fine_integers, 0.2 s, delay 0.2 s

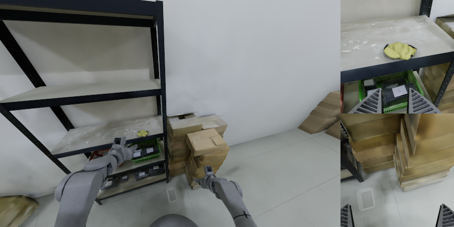R 435 -225 -220, 48 0 -88, -1 -100 0, 119. L 510 284 90, 81 1 -58, 2 -100 0, 34. Base. Camera 60 25 635, 85 0 -53, 0 -100 0
43523,-22473,-21979,-30403,132,-7819,11908,51048,28443,8957,-27904,-247,-14307,3380,0,0,0

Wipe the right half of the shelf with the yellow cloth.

43533,-22472,-21974,-30405,132,-7813,11890,51049,28466,8962,-27910,-220,-14299,3552,1851,742,-219
